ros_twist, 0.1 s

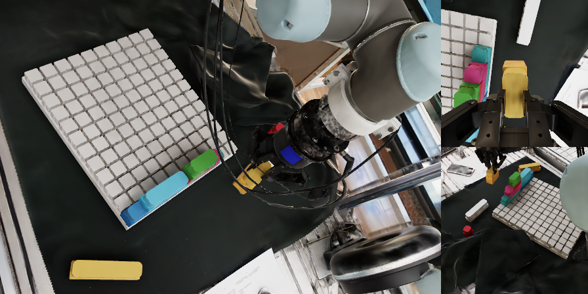R 694 33 188, 1 0 -100, 90 43 1, 22. Camera 775 -386 768, -21 52 -83, 40 82 41

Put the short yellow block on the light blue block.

twist: {linear: {x: -0.049, y: -0.231, z: 0.076}, angular: {x: 0.00, y: 0.00, z: -0.25}}
gripper: {position: 0.000}
